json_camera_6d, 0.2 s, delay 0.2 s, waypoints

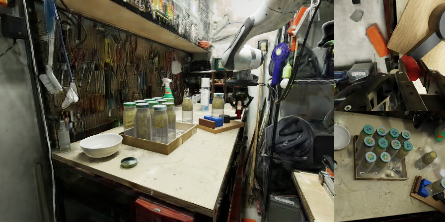R 401 5 918, 1 99 17, -84 -8 54, 24. Camera 262, -1 -98 -19
{"arm": {"position": [0.401, 0.005, 0.918], "rotation": [-0.548, 0.146, -0.823, -0.836, -0.080, 0.543], "gripper": 0.024}}

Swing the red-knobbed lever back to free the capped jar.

{"arm": {"position": [0.399, 0.015, 0.875], "rotation": [-0.905, 0.092, -0.415, -0.425, -0.169, 0.889], "gripper": 0.000}}
